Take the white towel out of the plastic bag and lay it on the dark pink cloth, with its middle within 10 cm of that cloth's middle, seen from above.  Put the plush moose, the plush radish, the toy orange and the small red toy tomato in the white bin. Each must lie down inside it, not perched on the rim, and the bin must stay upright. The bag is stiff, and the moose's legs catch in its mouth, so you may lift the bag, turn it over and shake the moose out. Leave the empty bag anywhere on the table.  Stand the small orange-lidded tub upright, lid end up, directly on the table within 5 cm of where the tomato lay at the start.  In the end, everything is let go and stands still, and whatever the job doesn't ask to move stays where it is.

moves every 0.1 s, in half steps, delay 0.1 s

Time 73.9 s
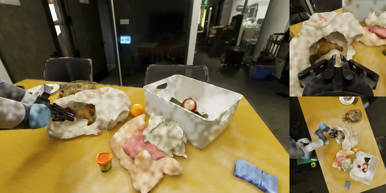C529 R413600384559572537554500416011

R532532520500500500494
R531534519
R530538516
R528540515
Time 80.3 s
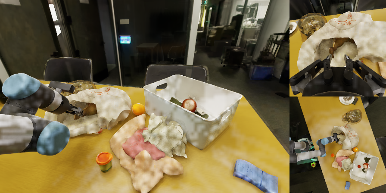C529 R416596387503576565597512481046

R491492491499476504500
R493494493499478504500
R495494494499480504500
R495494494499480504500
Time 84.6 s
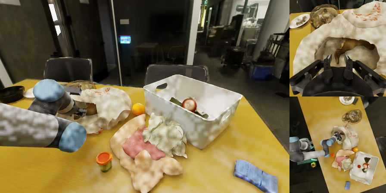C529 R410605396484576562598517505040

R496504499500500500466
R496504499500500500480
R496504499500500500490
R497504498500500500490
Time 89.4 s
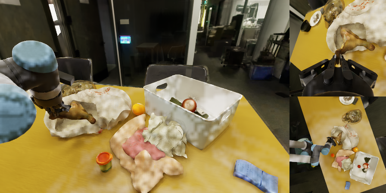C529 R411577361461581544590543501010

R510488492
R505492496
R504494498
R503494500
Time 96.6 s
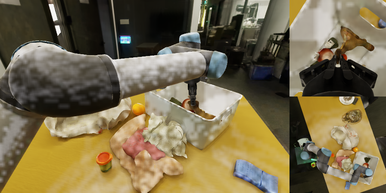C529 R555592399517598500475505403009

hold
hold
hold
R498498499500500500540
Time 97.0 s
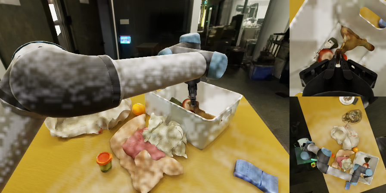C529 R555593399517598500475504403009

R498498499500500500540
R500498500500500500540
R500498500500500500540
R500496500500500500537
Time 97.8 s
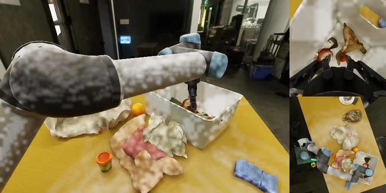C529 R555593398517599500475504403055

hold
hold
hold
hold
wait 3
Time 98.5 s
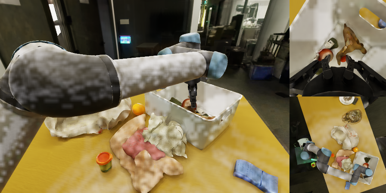C529 R555592399518598500475505403056

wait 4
R470484511499498504500
R389440539501492513500
R279382567500484524500
R294388563501486523500
R209344567501482530500
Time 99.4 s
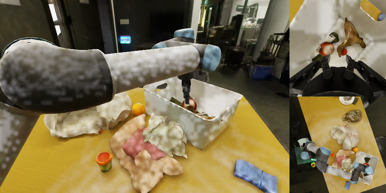C529 R540585404511599501479503402056

R273378546501486523500
R213350536499484529500
R280384521499488522500
R253372507497486525500
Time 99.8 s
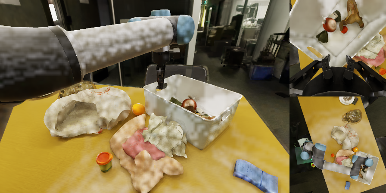C529 R509569410500600501485501401056

R316406501497490518500
R337416495497490515500
R391442495498494510500
R432462496498496506500
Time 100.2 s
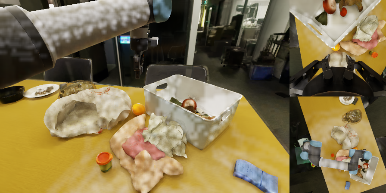C529 R486557410493600499489498401056

R462478498
R481488499
R493492500
R497494500
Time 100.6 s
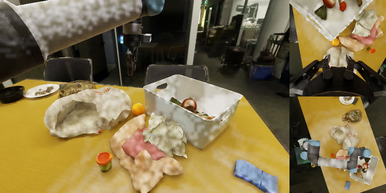C529 R482555409491600498490498400056

R499496502
hold
hold
hold
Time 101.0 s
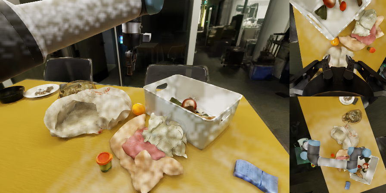C529 R482554410491600499490498400056

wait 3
R490508500
R458522500499498504500
R409544497498496510500
R352570491497492515500
R298596478493490520500
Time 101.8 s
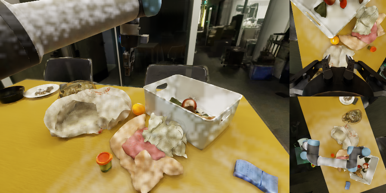C529 R477557410490599499491498400056

R253618459491488523500
R298596461492490519500
R281606439491490520500
R272612421488488521500
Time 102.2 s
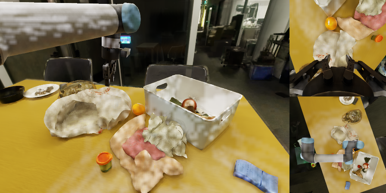C529 R449570406481598495496494400056

R320590432490492518500
R313596415489490516500
R320594405489492516500
R331590403490492515500
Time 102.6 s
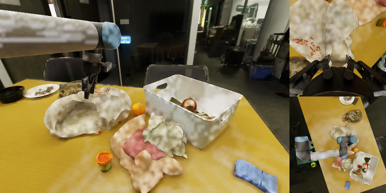C529 R426581397474596489501489401056

R362574415490494510500
R406552439493496507500
R444532461495498504500
R471516479
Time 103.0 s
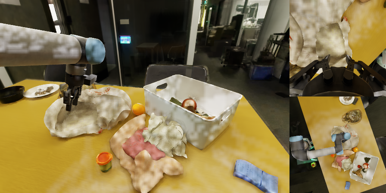C529 R410590388470594485504486401056

R486508488
R493504493
R496502495
hold
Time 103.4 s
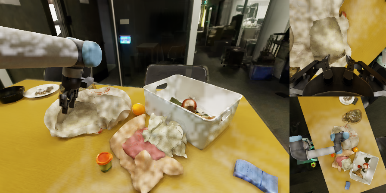C529 R408591386470594485504485401056

hold
hold
hold
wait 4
R497512500502500501484
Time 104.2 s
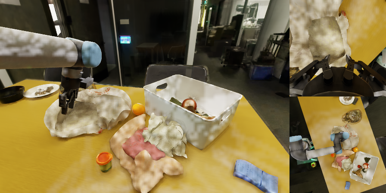C529 R408591386470594485504485401056

R494522498500500500484
R490534498500500500484
R486542495
R485548494500500500495
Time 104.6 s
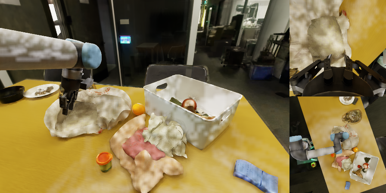C529 R408593386470594485504486401040

R483550493
R483552493
R483552493
R486542492
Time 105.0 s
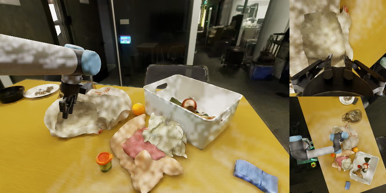C529 R406598386470594486504486401040

R484542491
R482542490
R479544488
R476546488
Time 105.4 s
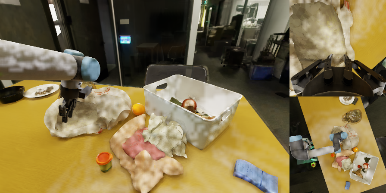C529 R404603385470594486504486401040

R476544488
R473536486
R470526484
R467518481
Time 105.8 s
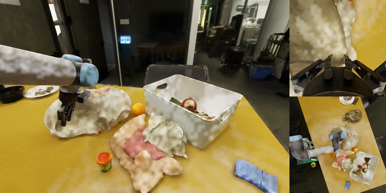C529 R402607384470594486504486401040

R463512479
R462506478
R462504478
R462502478
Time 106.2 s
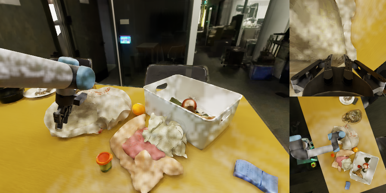C529 R398608382470594485504486401040

R462502478
R462502478
R462502478
R478492487499500502530
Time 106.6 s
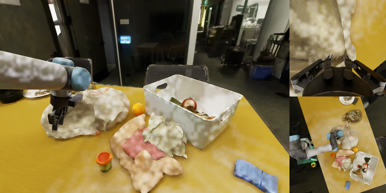C529 R393608379470594485504486401040

R492484494499500502530
R506474502499500502530
R515468506500500500530
R522464511500500500518
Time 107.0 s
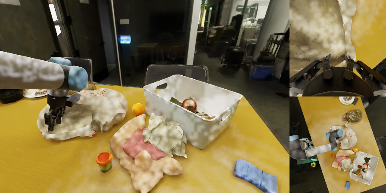C529 R392606379469594485504485401059

R524466512
R524462512
R522460511
R520458509
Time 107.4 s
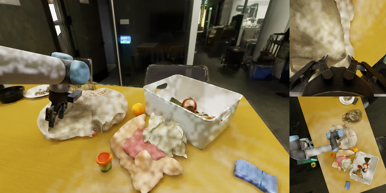C529 R395602380469594485504485401070

R520456507
R520454507
R520452507
R519452508
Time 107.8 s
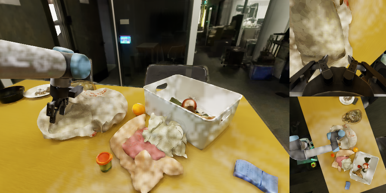C529 R397597381469594485504485401070

R519452508
R515464506
R512476504
R507486500
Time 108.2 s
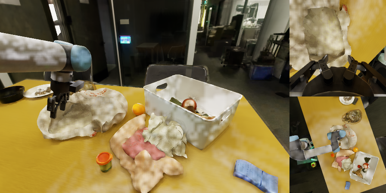C529 R399592382469594485504485401070

R504492501
R503496500
hold
hold
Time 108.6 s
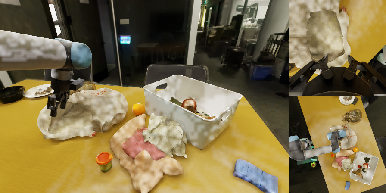C529 R400590382469594485504485401070

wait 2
R500498500502496501500
R499486502505486503500
R499468502509470504500
R500446503514454508500
R500428503520440509500
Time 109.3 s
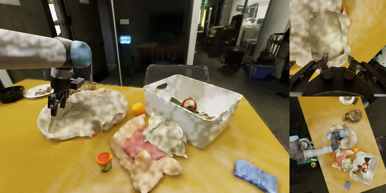C529 R400589382469594485509487401070

R500418500522432511500
R500416500524430512500
R500422497522436511500
R500438497517448507500
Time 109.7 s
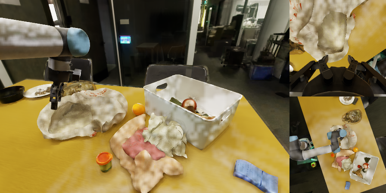C529 R400579382469594485539498408070

R500458497511466505500
R498474499508480503500
R498486499503490502500
R500494500
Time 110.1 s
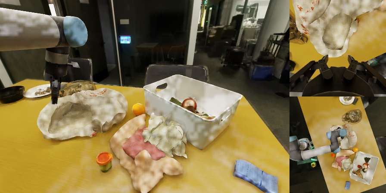C529 R400574382469594485551503414070

hold
hold
hold
hold
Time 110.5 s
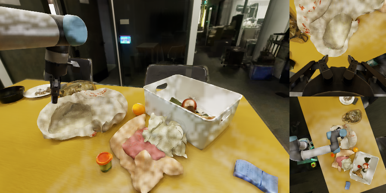C529 R400573382469594485552504415070

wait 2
R500500503
R507502505501496498500
R513502509504490498500
R523504516507482497500
R533504523511476498500
R545506529514468498500
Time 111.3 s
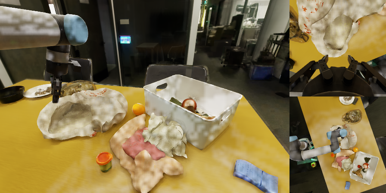C529 R402573383470594486556505417070

R555506536517462497500
R564508540518454495500
R574508545521448495500
R583508549522442493500
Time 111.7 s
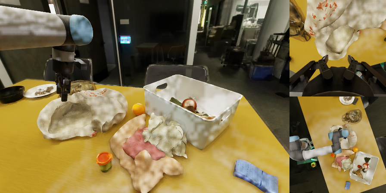C529 R408574388474596488569510428070

R591508552523438492500
R599508555521432491500
R606510558521430491500
R612510557521426488500
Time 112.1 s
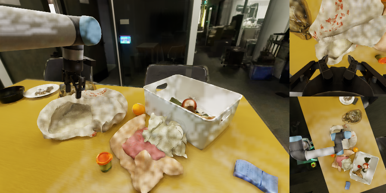C529 R419575394480597491586513450070

R616510557521424488500
R622510556519420487500
R626510554518420485500
R627510552515418486500
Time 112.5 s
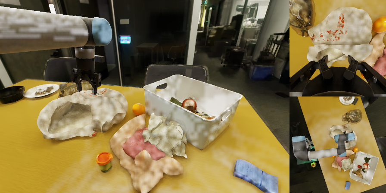C529 R433576401487599494597512481070

R629510549513418485500
R630510548511418484500
R628510544510420482500
R628510541507422483500
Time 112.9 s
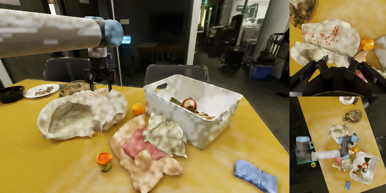C529 R448577407495600497599506516070

R624508539504424483500
R621508533503428482500
R616508530500430483500
R609508525499436484500
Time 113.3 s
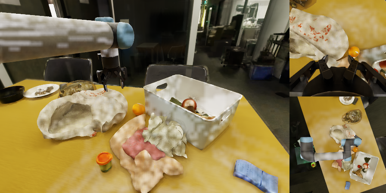C529 R463577411503600498589498545070

R602508522499440484500
R594506519498446486500
R583506517496450488500
R574506513495458489500
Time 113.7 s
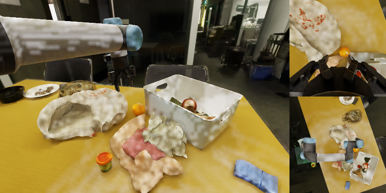C529 R475578414509600499575494566070

R562504512497464490500
R550504508496472492500
R537504506497480493500
R524504504498488496500
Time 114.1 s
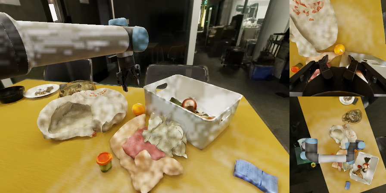C529 R482578415513599499564492576070

R515504503500492497500
R509502501
R504502501
hold
